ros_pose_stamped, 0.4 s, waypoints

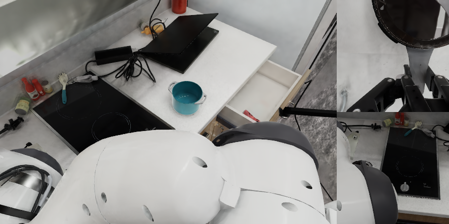R 603 267 67, 0 0 -100, -100 -3 0, 24. Camera 232 193 767, 39 -46 -80, -76 -65 0
pose: {position: {x: 0.6034, y: 0.2671, z: 0.0665}, orientation: {x: -0.718, y: 0.696, z: 0.003, w: 0.000}}
gripper: {position: 0.0243}

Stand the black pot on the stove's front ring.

pose: {position: {x: 0.6038, y: 0.2667, z: 0.1143}, orientation: {x: -0.716, y: 0.698, z: 0.004, w: -0.001}}
gripper: {position: 0.0004}
